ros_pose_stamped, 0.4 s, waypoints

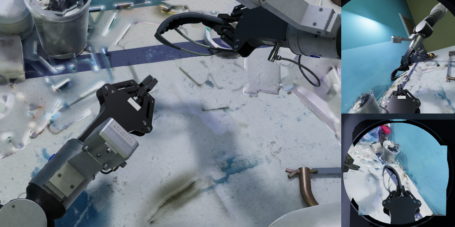R 480 -63 180, 68 41 -61, 71 -59 39, 11. L 397 74 172, 66 -75 2, -68 -61 -40, 0. Camera 23 211 754, 47 -23 -85, -24 -96 12
right_pose: {position: {x: 0.4804, y: -0.0634, z: 0.1801}, orientation: {x: -0.773, y: -0.455, z: -0.442, w: 0.007}}
right_gripper: {position: 0.0109}
left_pose: {position: {x: 0.3967, y: 0.0737, z: 0.1721}, orientation: {x: 0.565, y: -0.413, z: 0.698, w: 0.154}}
left_gripper: {position: 0.0000}

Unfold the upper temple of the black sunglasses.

right_pose: {position: {x: 0.4857, y: -0.0726, z: 0.1697}, orientation: {x: -0.735, y: -0.406, z: -0.540, w: -0.057}}
right_gripper: {position: 0.0000}
left_pose: {position: {x: 0.4010, y: 0.0637, z: 0.1714}, orientation: {x: 0.633, y: -0.301, z: 0.675, w: 0.231}}
